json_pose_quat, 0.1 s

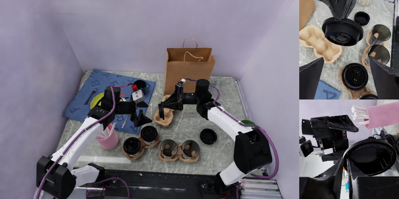R 306 -8 273, 5 99 -12, -13 -11 -98, 9. L 266 66 255, 23 -93 -28, -96 -27 11, 86. Camera -120 39 935, 56 3 -83, 5 -100 0
{"right": {"position": [0.306, -0.008, 0.273], "rotation": [0.662, -0.746, 0.065, 0.027], "gripper": 0.009}, "left": {"position": [0.266, 0.066, 0.255], "rotation": [0.395, 0.656, -0.459, 0.449], "gripper": 0.086}}

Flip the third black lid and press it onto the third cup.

{"right": {"position": [0.295, 0.004, 0.300], "rotation": [0.699, -0.714, 0.034, 0.031], "gripper": 0.007}, "left": {"position": [0.267, 0.065, 0.283], "rotation": [0.421, 0.589, -0.465, 0.510], "gripper": 0.087}}
